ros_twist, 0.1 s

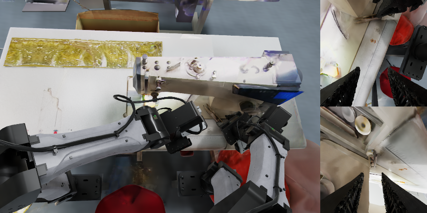R 203 -297 50, 54 17 -82, -55 81 -19, 42. L 150 -123 96, 17 -41 -90, -93 -36 -1, 63. Camera -2 -2 723, 36 -9 -93, -4 -100 9

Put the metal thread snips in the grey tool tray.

right_twist: {linear: {x: 0.004, y: 0.002, z: -0.026}, angular: {x: 0.03, y: -0.01, z: 0.00}}
right_gripper: {position: 0.043}
left_twist: {linear: {x: 0.000, y: 0.000, z: 0.000}, angular: {x: 0.00, y: 0.00, z: 0.00}}
left_gripper: {position: 0.064}
